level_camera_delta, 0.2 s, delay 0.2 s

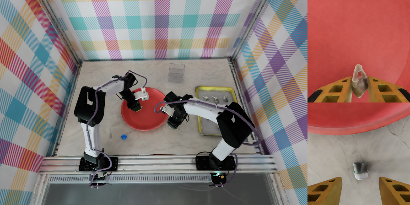R 105 893 388, -8 100 6, 62 0 79, 42. L -113 898 488, 40 91 -14, 27 -26 -93, 17. Camera 946, -2 86 50, 100 2 0

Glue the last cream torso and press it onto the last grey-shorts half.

R502509502501501499501 L547488512513516426483
